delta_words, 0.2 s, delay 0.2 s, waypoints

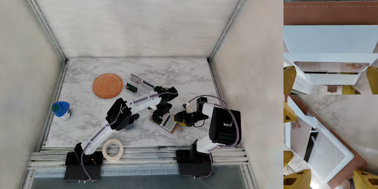R 241 942 371, -65 75 6, 75 66 -7, 49. L 156 938 400, 19 97 -14, 56 1 83, 84. Camera 970, 2 86 51, 100 -2 0

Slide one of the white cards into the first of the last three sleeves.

R left 1 down 2 near 1 ccw 1 open 1 L right 10 down 2 near 5 tipnear 2 ccw 1 tipright 3 close 6
